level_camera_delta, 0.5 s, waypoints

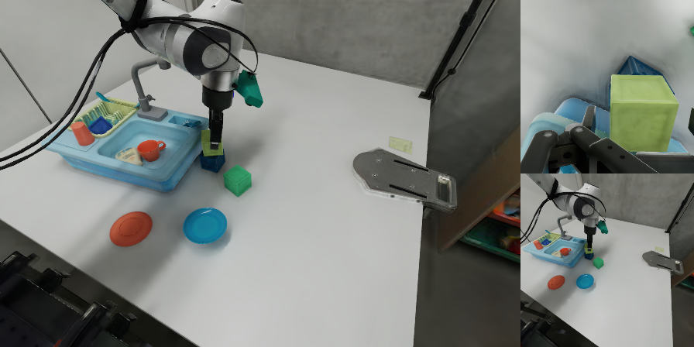R -122 464 569, -18 98 -2, 14 0 -99, 87. Camera 559, 1 73 69, 100 -2 0

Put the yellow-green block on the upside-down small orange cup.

R499512502500500499500
